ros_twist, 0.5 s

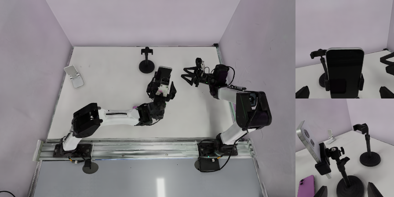R 380 -225 201, 39 92 -10, 88 -40 -24, 53. L 296 -94 249, 98 -18 0, -18 -97 -15, 95. Camera -150 -24 948, 45 1 -89, -1 -100 -1

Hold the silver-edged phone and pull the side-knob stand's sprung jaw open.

right_twist: {linear: {x: -0.025, y: 0.027, z: -0.036}, angular: {x: 0.02, y: -0.19, z: 0.27}}
right_gripper: {position: 0.052}
left_twist: {linear: {x: 0.001, y: 0.002, z: -0.001}, angular: {x: 0.00, y: 0.00, z: 0.00}}
left_gripper: {position: 0.095}
